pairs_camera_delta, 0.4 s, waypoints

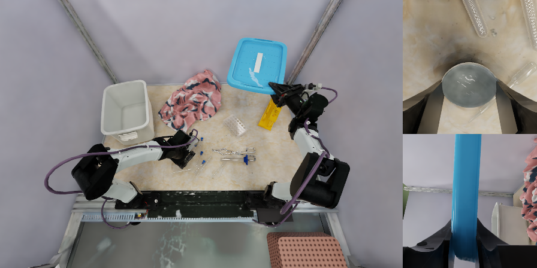R 293 -200 705, -41 -83 39, 1 42 91, 17. L -104 138 880, 27 23 93, 72 60 -35, 59. Camera 859, -3 -48 -87

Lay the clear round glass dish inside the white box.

R: rotation rx=+0.2 ry=-0.1 rz=+0.0 grip=-17 | L: position x=-17 y=-25 z=-42 rotation rx=-0.2 ry=-1.6 rz=-1.7 grip=-41
